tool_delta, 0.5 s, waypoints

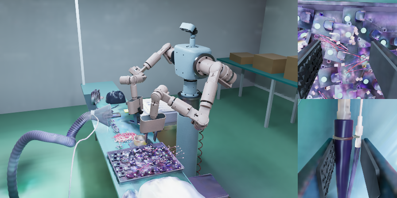R -86 840 1792, 9 99 -7, -55 -1 -83, 25. L 9 789 1428, -9 96 26, 94 0 34, 48. Camera 891, 0 34 94, 100 0 0

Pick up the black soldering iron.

R453478491493500575475 L500500500500499500499
